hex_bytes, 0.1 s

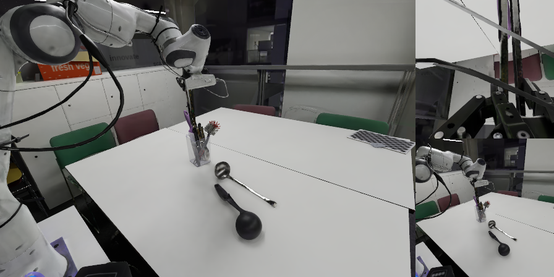R -112 168 994, -27 67 69, -91 5 -40, 29. Camera 587, -3 42 91, 100 6 0

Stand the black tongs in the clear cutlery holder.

88E806856800800800FE9
